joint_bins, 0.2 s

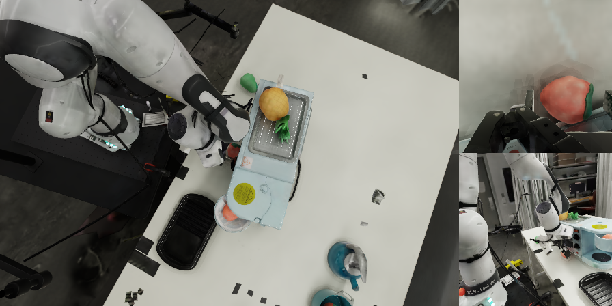R joints 13 13 -1 -145 127 174 -100, 440 45 29, 39 17 -90, 19 95 26, 75. Camera 497 -180 947, -7 22 -97, 96 29 0

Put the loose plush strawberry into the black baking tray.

122 126 135 125 112 129 147 151
